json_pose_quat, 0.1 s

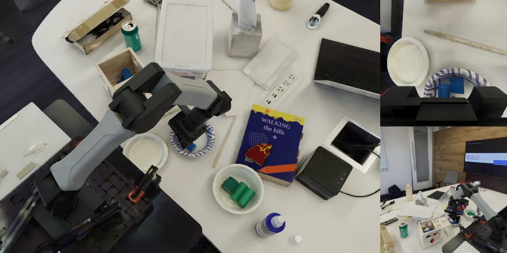R 383 -87 24, -25 34 -91, 96 -2 -27, 40. Camera 86 -343 932, 34 29 -89, 65 -76 0
{"arm": {"position": [0.383, -0.087, 0.024], "rotation": [0.212, -0.713, -0.668, -0.027], "gripper": 0.040}}

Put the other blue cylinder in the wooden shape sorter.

{"arm": {"position": [0.382, -0.087, 0.024], "gripper": 0.017}}
